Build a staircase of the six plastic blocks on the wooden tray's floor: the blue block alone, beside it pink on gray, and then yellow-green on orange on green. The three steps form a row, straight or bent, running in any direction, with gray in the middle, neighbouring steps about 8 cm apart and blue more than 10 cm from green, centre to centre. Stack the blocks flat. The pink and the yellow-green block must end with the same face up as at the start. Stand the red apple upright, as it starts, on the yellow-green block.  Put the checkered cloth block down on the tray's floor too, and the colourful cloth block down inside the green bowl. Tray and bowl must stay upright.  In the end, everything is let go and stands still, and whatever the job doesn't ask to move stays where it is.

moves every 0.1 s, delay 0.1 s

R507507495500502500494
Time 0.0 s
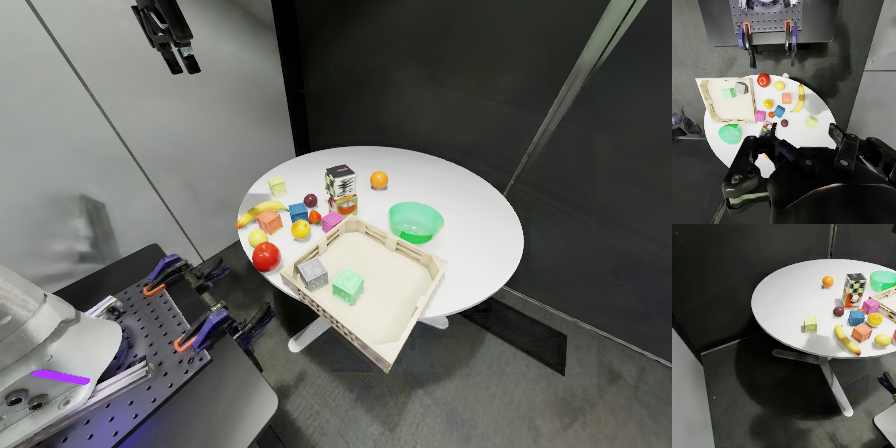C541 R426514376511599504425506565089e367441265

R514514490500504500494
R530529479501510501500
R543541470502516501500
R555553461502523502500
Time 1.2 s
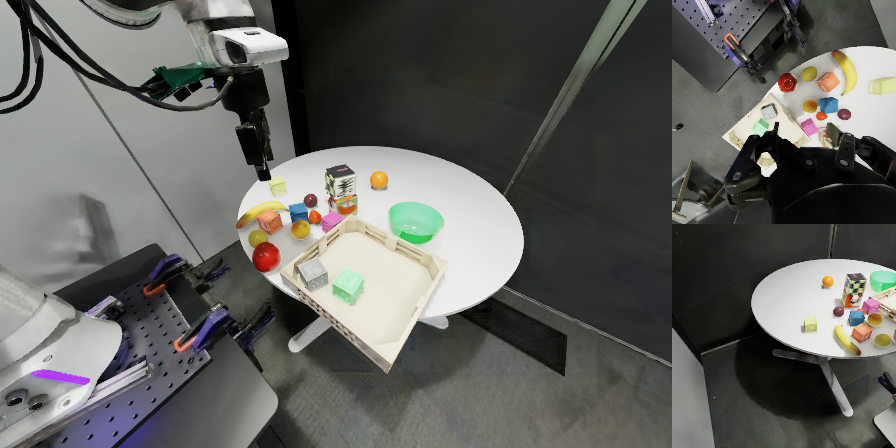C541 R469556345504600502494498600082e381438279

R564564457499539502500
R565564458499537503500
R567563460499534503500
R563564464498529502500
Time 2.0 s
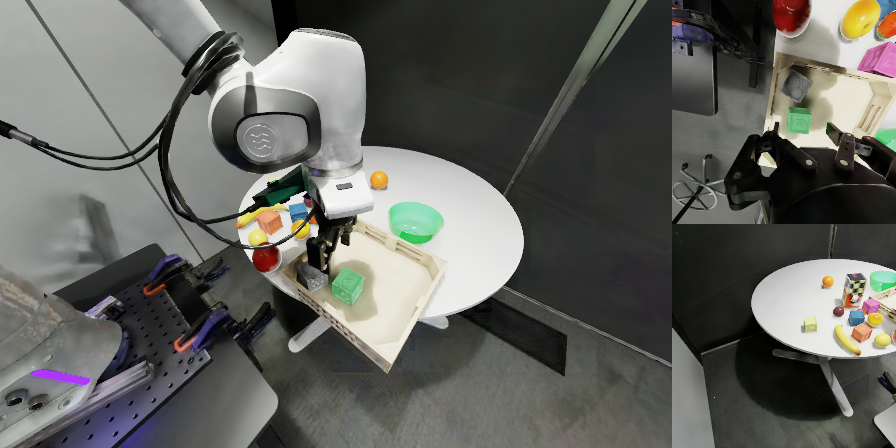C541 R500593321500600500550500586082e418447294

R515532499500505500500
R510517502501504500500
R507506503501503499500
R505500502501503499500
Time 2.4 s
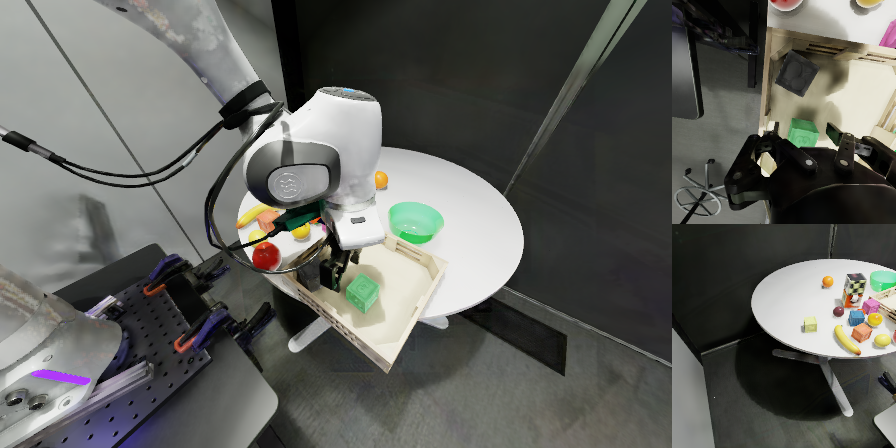C541 R503602320499600499553501585082e427452297

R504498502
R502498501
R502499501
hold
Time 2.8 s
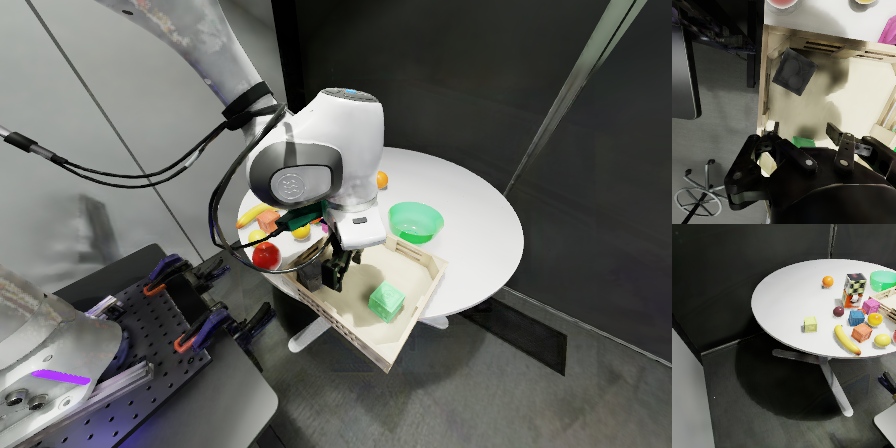C541 R504601321500600499554501584082e427452297

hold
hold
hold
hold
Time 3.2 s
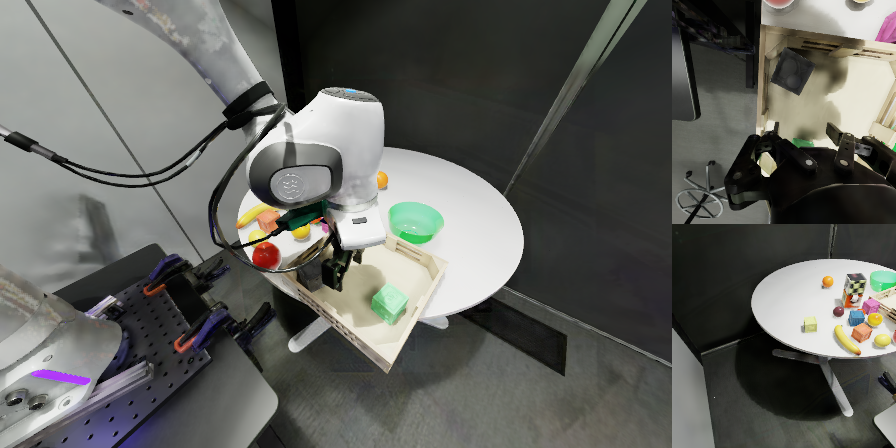C541 R505601321501600500555500584082e427452296

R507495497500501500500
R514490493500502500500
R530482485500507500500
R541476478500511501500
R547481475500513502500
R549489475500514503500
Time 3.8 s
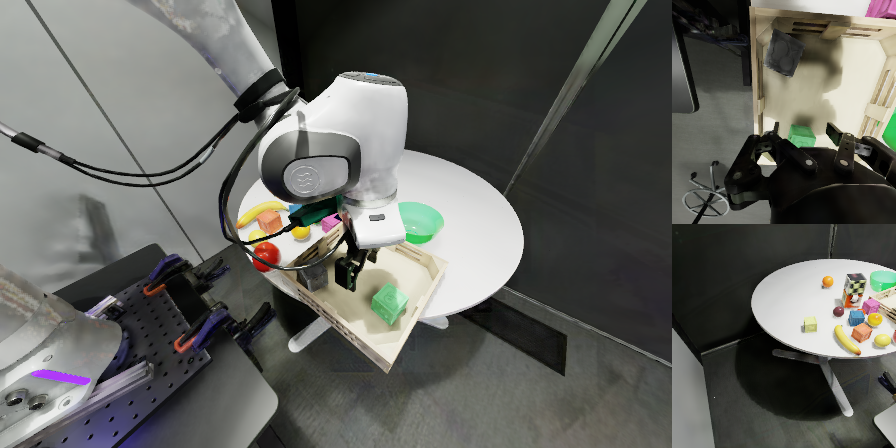C541 R517594315503600501564498577082e429454295

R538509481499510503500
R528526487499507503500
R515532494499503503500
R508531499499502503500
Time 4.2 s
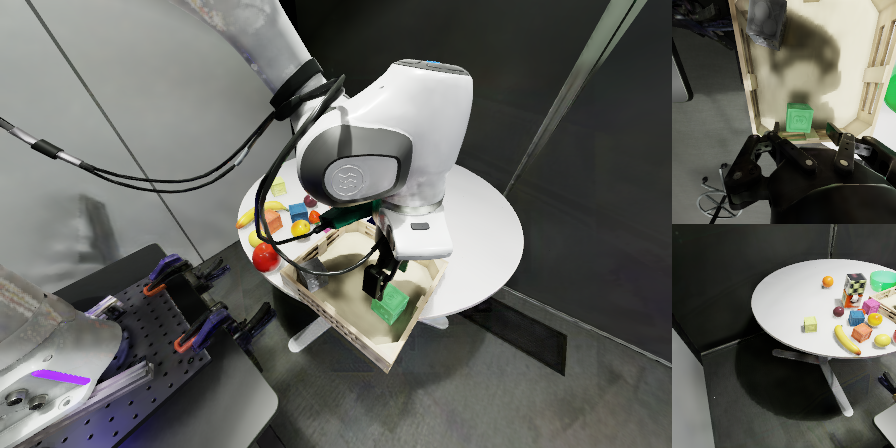C541 R525597310502600501569499572082e434457295

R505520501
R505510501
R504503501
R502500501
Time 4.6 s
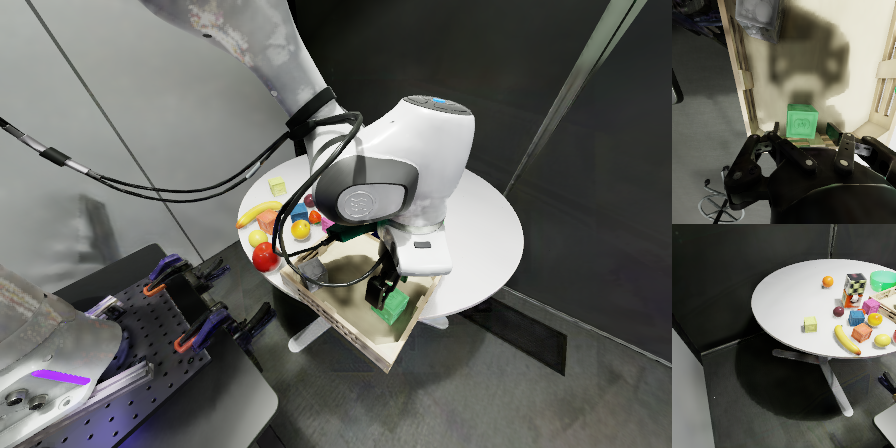C541 R526602310500600500570500571082e438460296

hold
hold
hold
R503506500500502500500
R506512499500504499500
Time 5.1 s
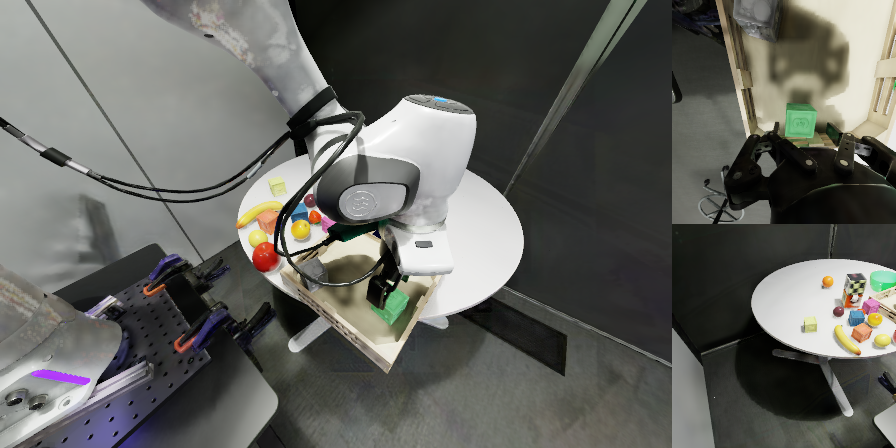C541 R527602311500600500571500571082e439461296

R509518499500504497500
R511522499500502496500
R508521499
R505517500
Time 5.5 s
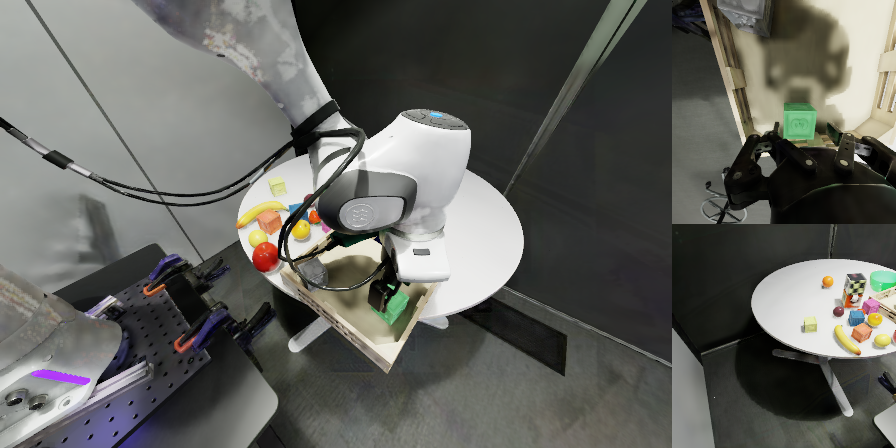C541 R529607310503600500572498569082e440463297

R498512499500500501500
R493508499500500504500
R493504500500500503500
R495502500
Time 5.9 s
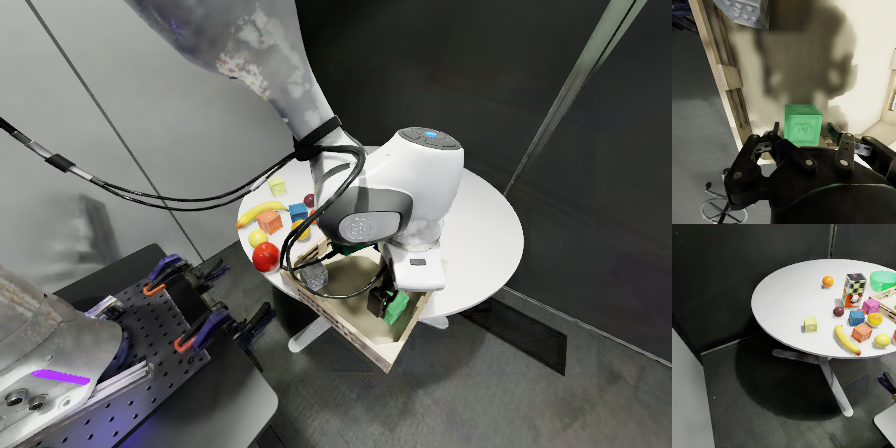C541 R528611310502600500573499569082e442465298

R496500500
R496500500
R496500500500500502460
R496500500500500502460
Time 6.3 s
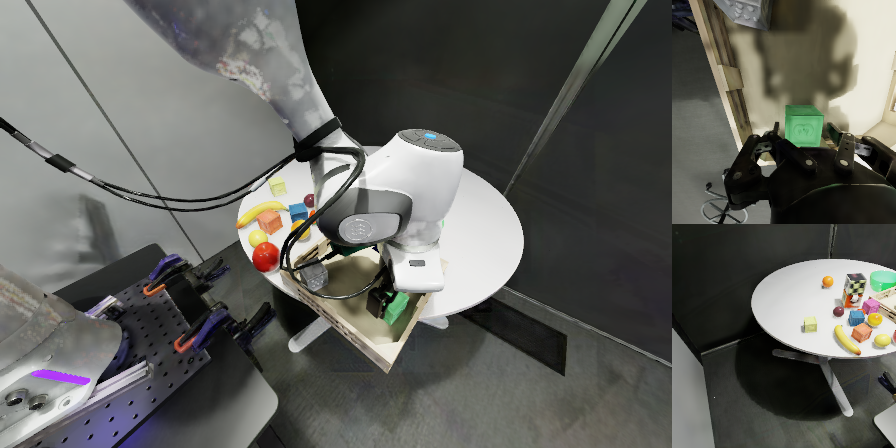C541 R527611310502600500573499569074e442466298

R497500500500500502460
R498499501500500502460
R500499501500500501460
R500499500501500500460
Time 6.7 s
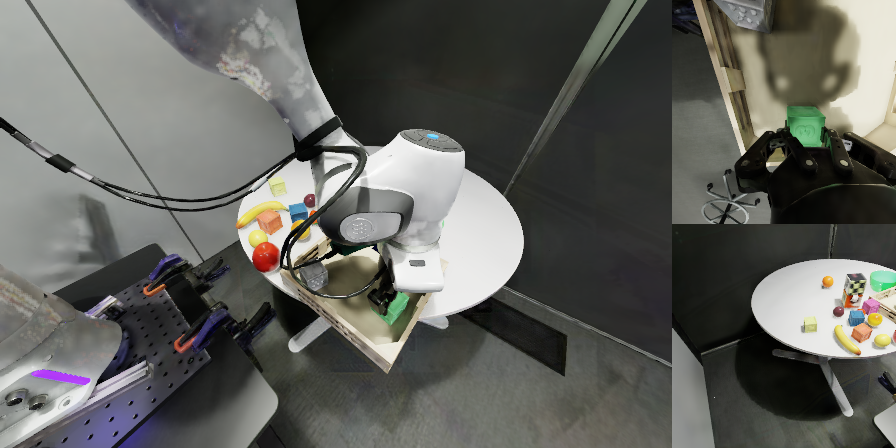C541 R527611310500600499573500569049e442466298

R500500500501500500460
R500500500500500500460
hold
hold
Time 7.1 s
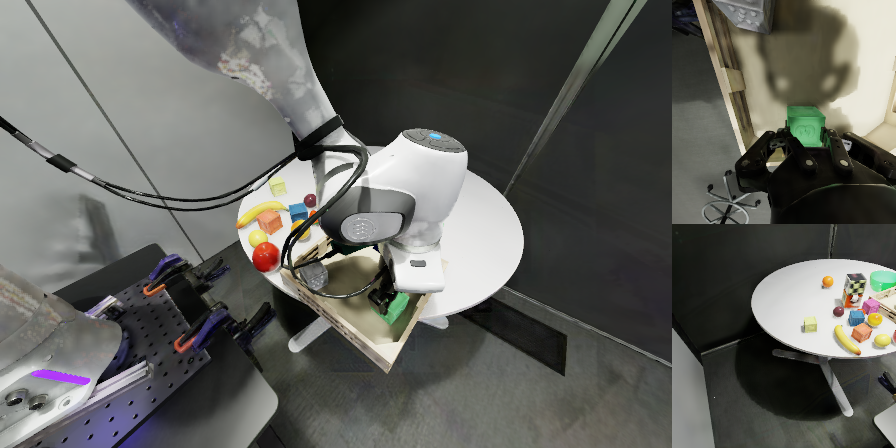C541 R527611310500600500573500568049e442465297

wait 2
R497493501500499501490
R493486502500498502490
R488477507500496502490
R483469511500494502490
R472460523500484501490
R461455533499475501490
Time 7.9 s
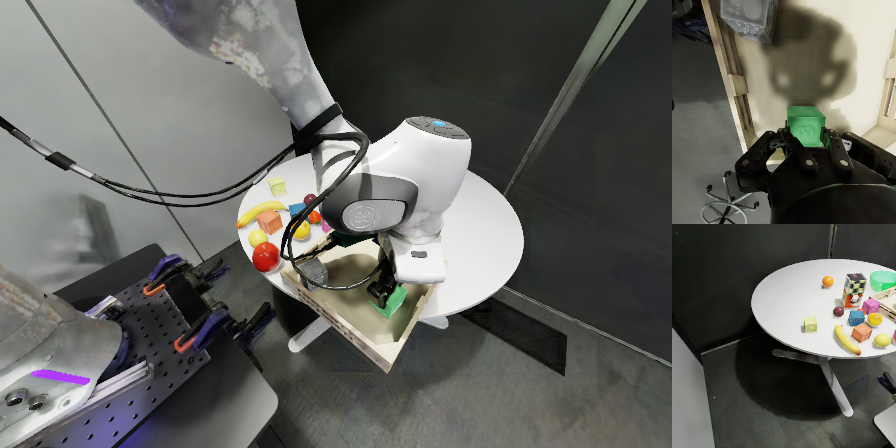C541 R525605314497600501570501572049e439462297

R449452543499463500490
R442451549500454499490
R442453548500453499490
R444456543500455498490
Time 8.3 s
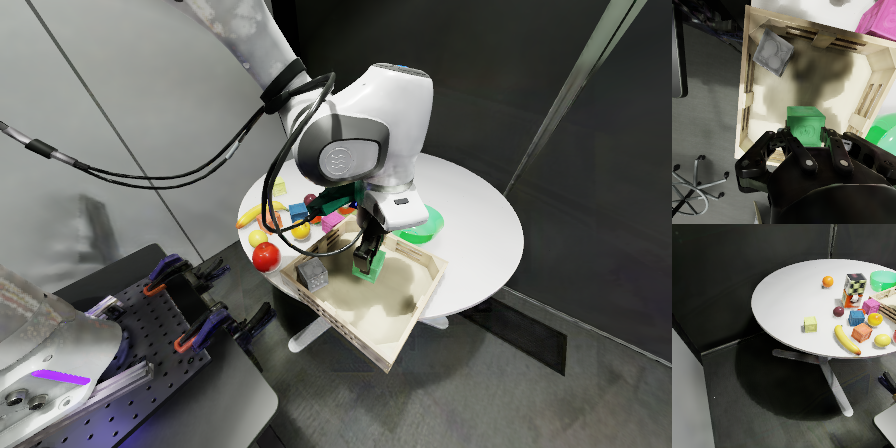C541 R512593331497600501536500593049e429454298

R452471534499463498490
R459486527499470498490
R472508515499480498490
R483525506499487497490
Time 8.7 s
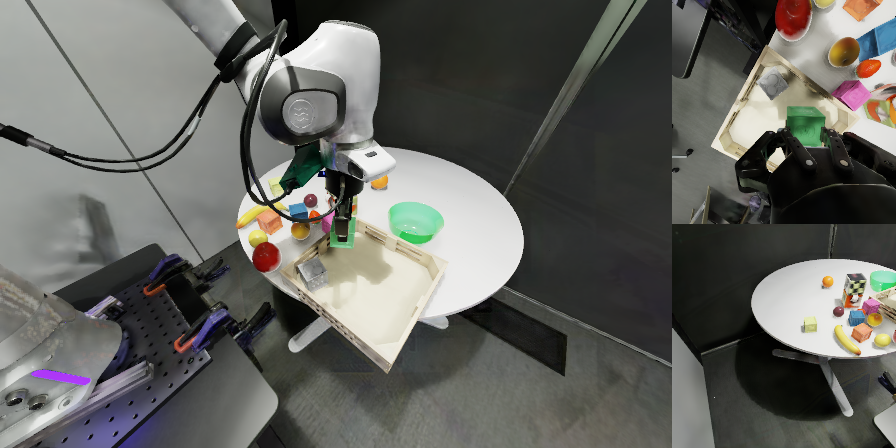C541 R499588343497600501504499600049e421449298

R494528499499492497490
R500527497499495497490
R503518498499496497490
R505510499500497497490
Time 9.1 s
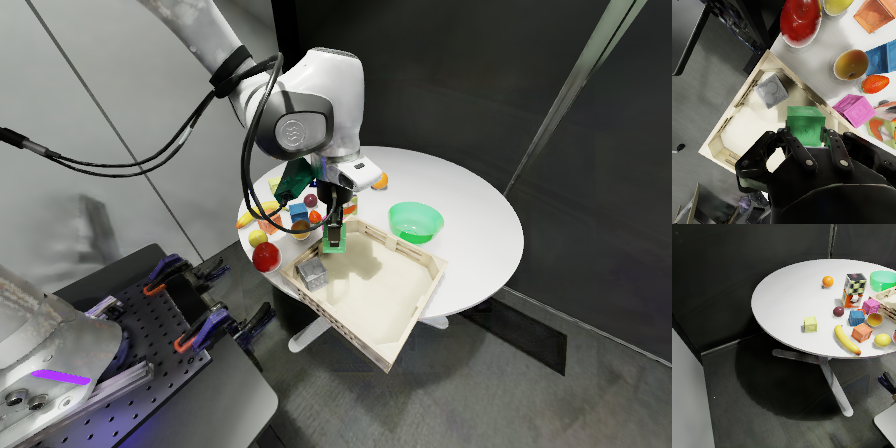C541 R497594343497600500501500600049e422450299

R505504499500497496490
R506501499500498496490
R505500499500498497490
R504501499500498497490
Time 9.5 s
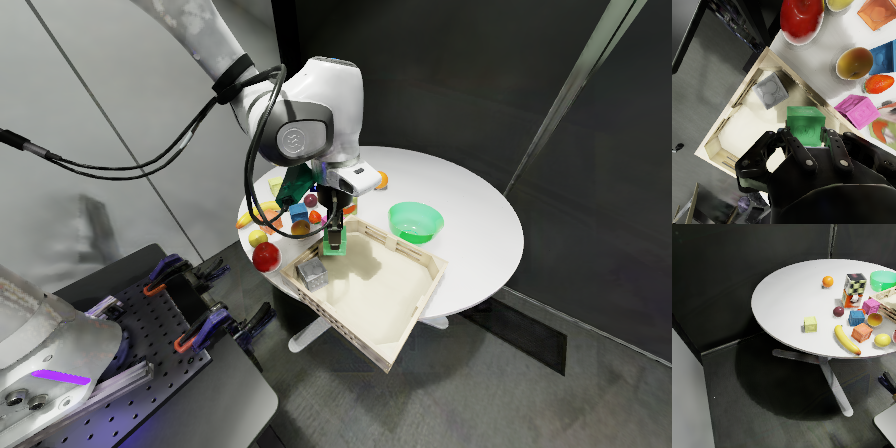C541 R497595343498600500501500600049e423451300

R503501498500498498490
R501502498
R500501499
R499501500
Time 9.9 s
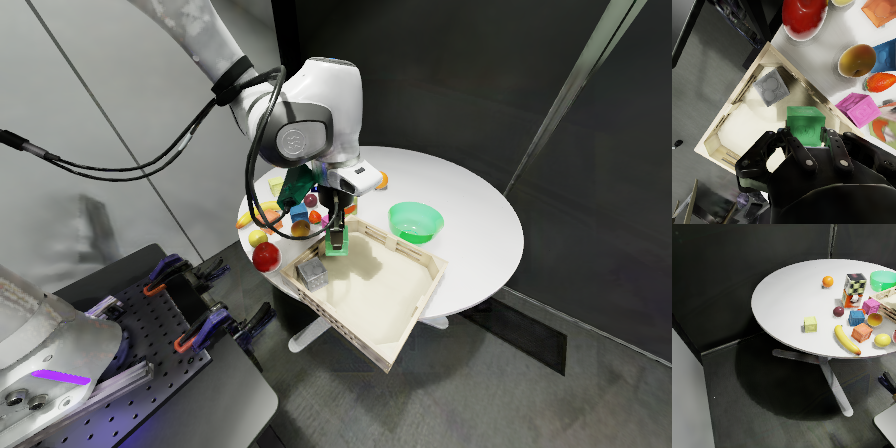C541 R498595343500600500499500600049e423451300

hold
hold
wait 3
R503506501500500499490
R505513502501500498490
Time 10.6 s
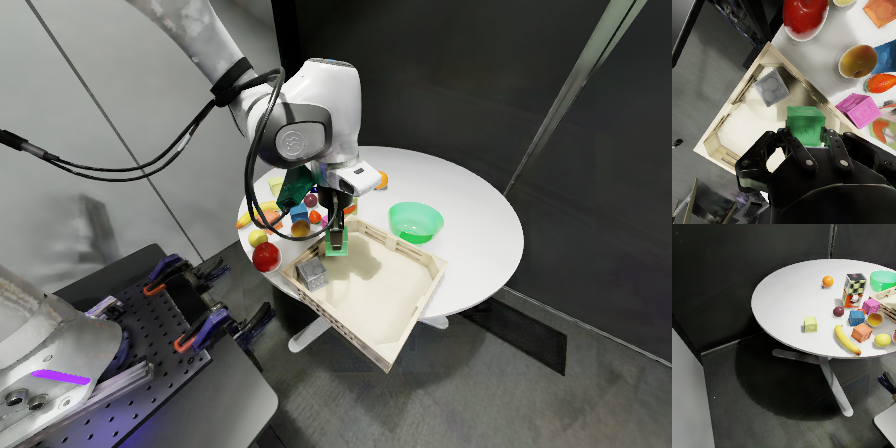C541 R498596343500600500499500600049e424451300

R506521503501500497490
R507527504501500497490
R505530503
R503530503
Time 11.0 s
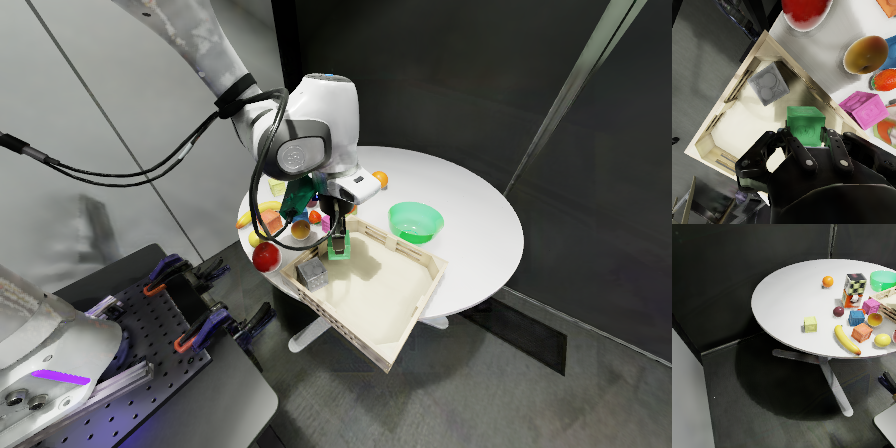C541 R500602343503600502498498600049e427454302

R503524502
R504519503
R500512501499501502490
R496508498498501504490
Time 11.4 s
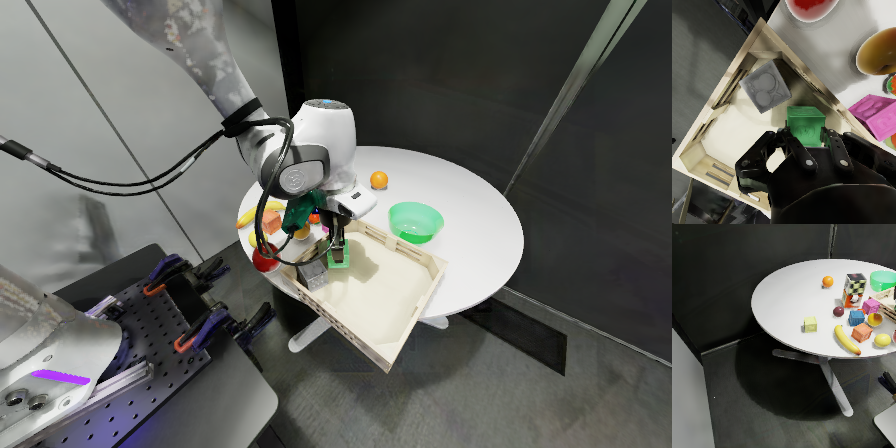C541 R499609343503600501497499600049e430457304

R497504499498501503490
R498502499498501503490
R499500500499501502490
R500500500499501502490
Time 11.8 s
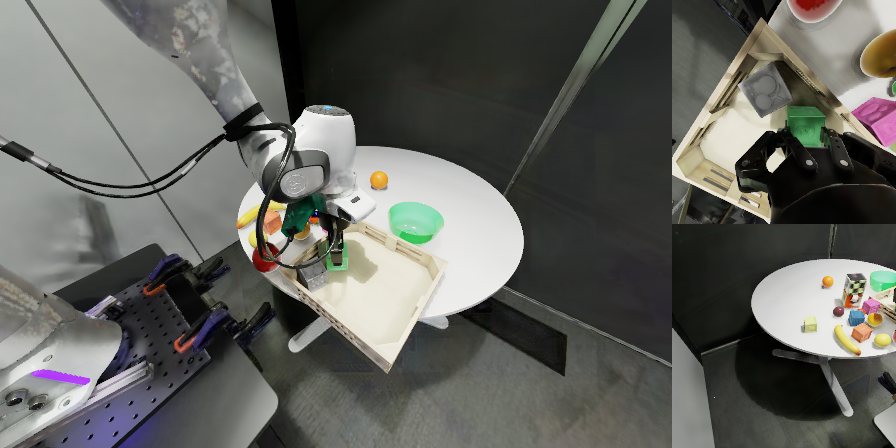C541 R498610343501600501497499600049e431458304

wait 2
R500499500499501502532
R501499501499501502532
R501500501499501501532
R500501501500501500524
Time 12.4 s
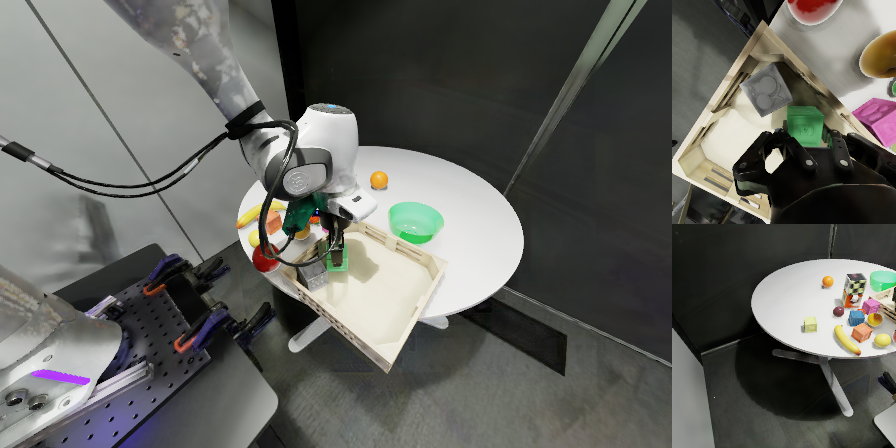C541 R498609343500600500497500600066e431458304

R499501500500501500514
R499501500500501500505
hold
hold
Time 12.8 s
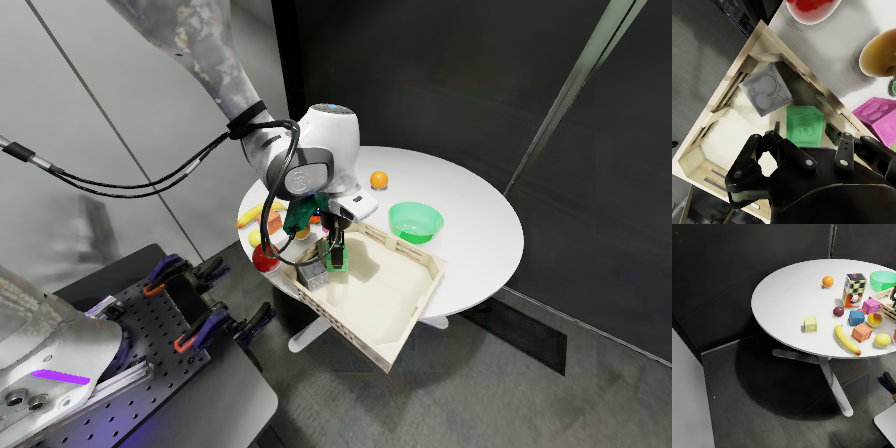C541 R498610342500600500498500600080e431458304

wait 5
R498492499500500501500
R496484498
R494471498499500502500
R493459497
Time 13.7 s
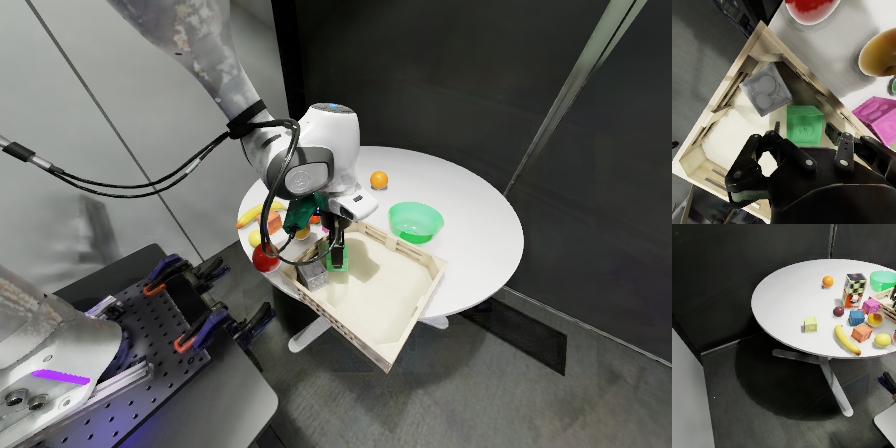C541 R498607342499600499499501600080e429456303

R493438503499499502508
R494422509500499501508
R494415528500495501506
R494414545501492501500
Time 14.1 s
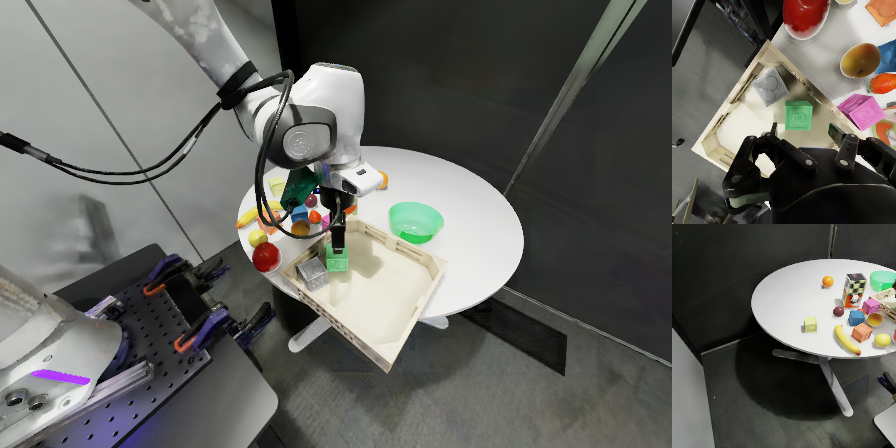C541 R499587347499600498496502600088e421450301

R495430566501486501500
R496447580501482502500
R499465588501478502500
R503476591500475502500
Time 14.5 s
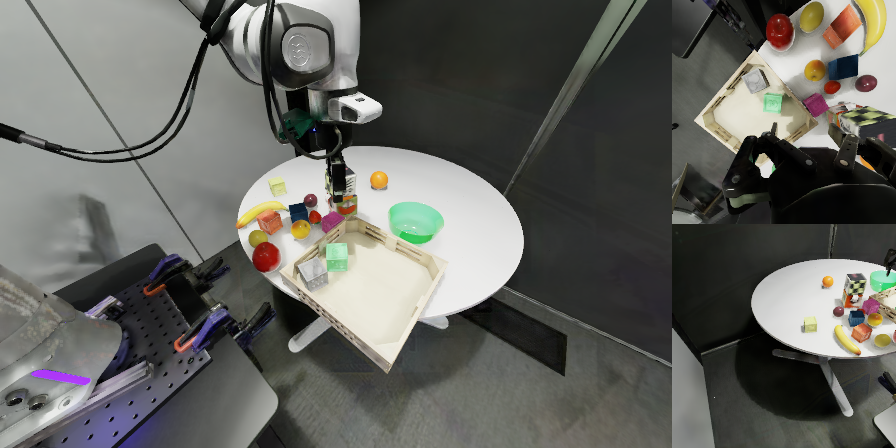C541 R497569367500600499482501598088e416448302

R509491589500476502500
R514502588500478501500
R516520570501484501500
R515534553501488501500
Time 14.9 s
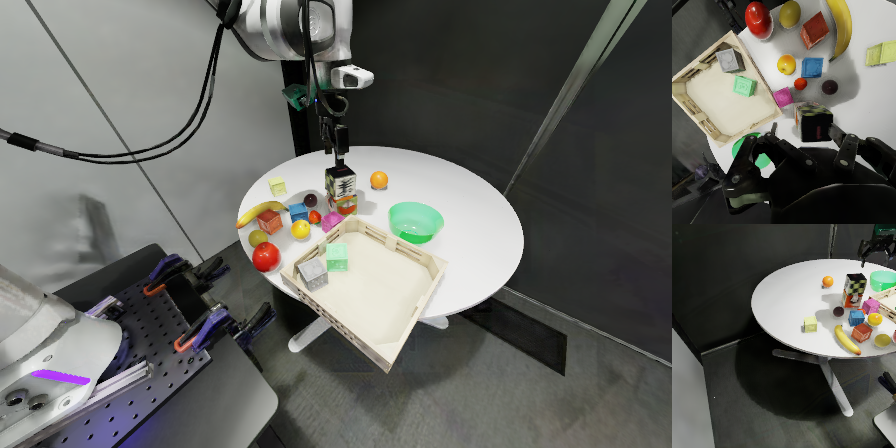C541 R497567395501600499462501592088e422455312

R513537531500492501500
R511532518500494501500
R509519511501496500500
R507508508502496500500
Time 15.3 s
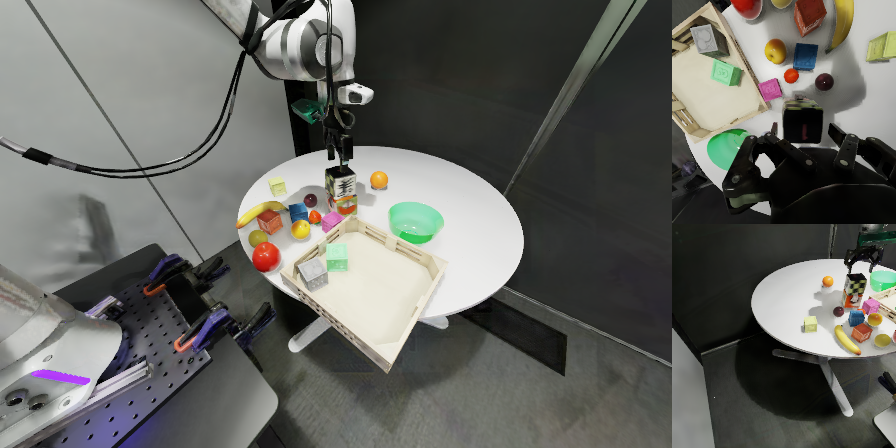C541 R499576399500600498459502591088e426461317

R506501506502496500500
R504499505502496500500
R503500504502497500500
R502501503502497500500
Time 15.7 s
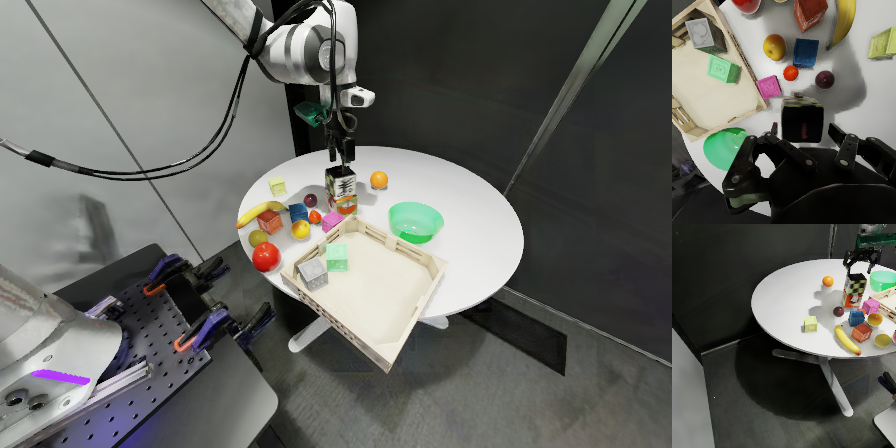C541 R500576400500600498458501591088e427462318

R502502503
R501502502
R501502501
hold
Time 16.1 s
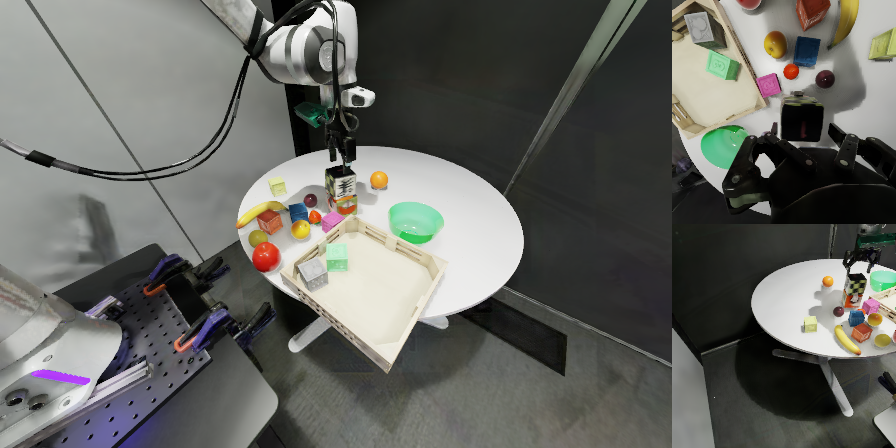C541 R500576401501600499456501590088e428462318

hold
hold
hold
hold
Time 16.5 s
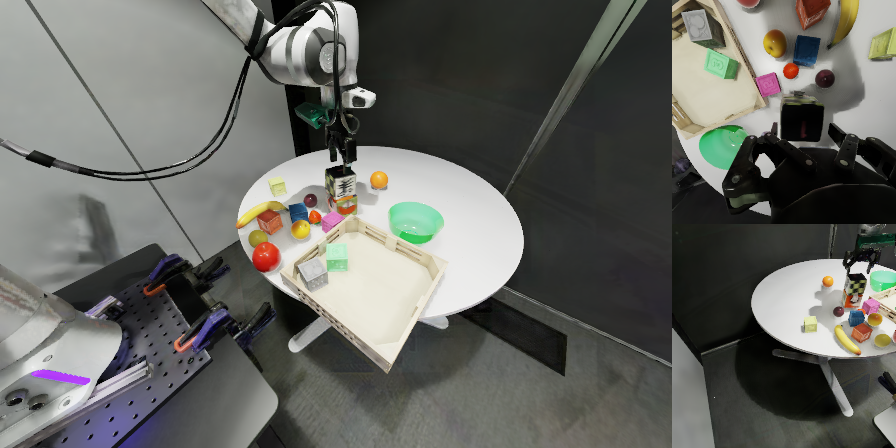C541 R501577401500600500456500590088e428463318

hold
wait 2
R502506503501499499500
R505512506501498498500
R506520507502498498500
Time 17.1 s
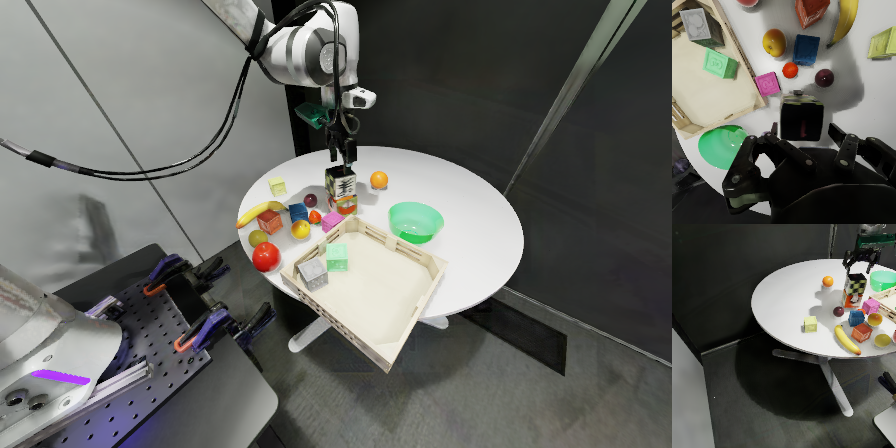C541 R501577402501600501456499590088e428463319

R506525507502499498500
R504523504
R503519502
R498513496498500500500
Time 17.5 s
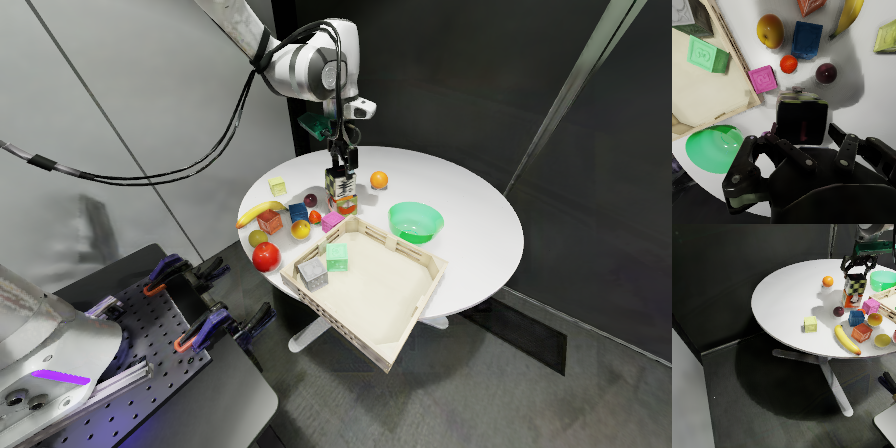C541 R502584403501600504455497589088e430466320

R494509492496499502500
R495504493496499501500
R495502493496499501500
R496500494497500501500
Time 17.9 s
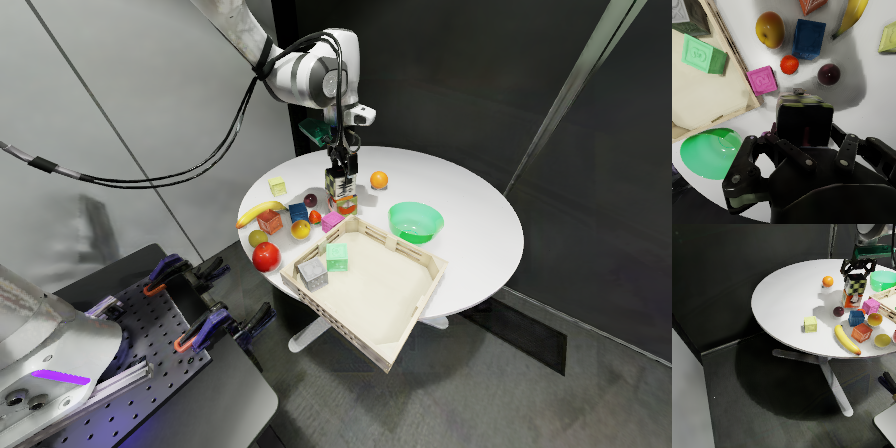C541 R502586403500600503455498589088e431467321

R496500494497500501500
R496500494497500501500
R496500495497499501500
R497499496
R498499497
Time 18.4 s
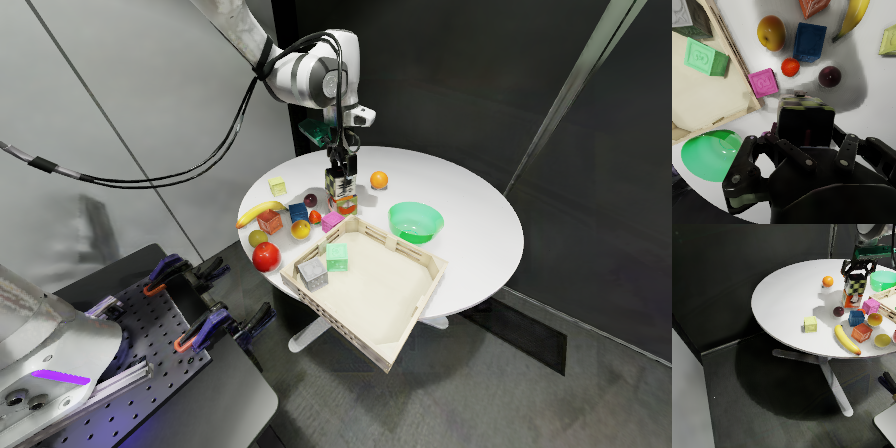C541 R501587401499600501455499589088e431467321

R500498499
R500498499
R501498500
R501498500
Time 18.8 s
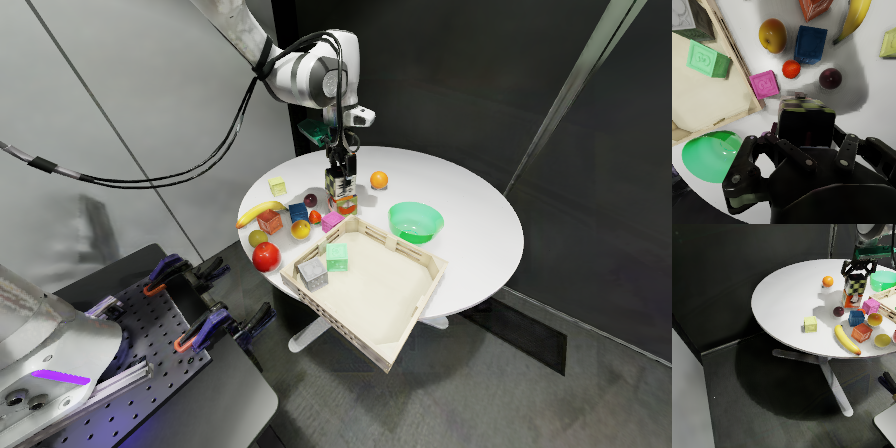C541 R501587401499600500455499589088e431467321

R501498500
hold
hold
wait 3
R499500499500501500460
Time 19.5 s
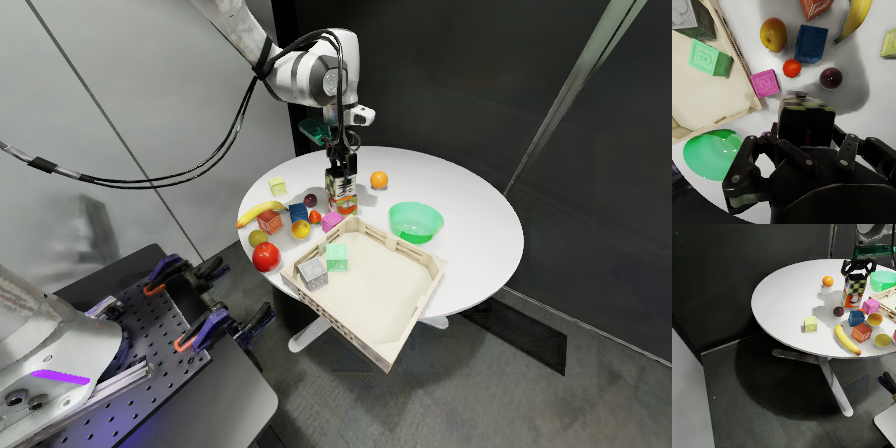C541 R501586401500600500454500589086e431467321

R499500499500501500460
R499500499500501500460
R499500500500501500460
R499501500500501500460
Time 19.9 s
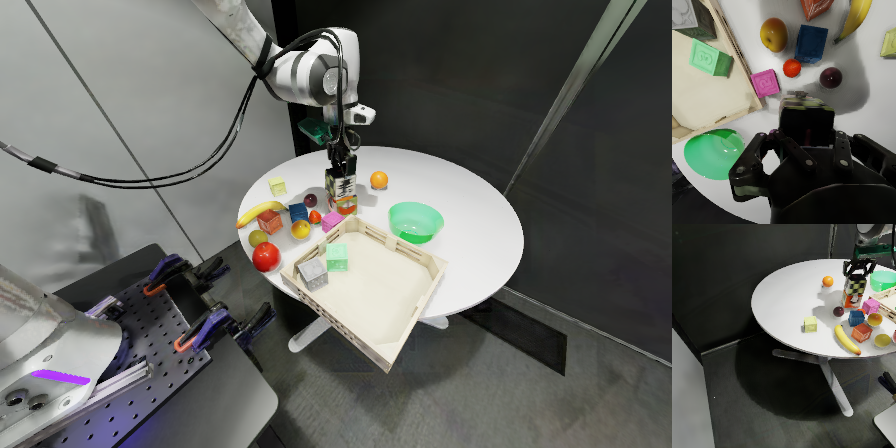C541 R501586401500600500454500589069e431467321

R499501500500501500460
R499501499500501500460
hold
hold
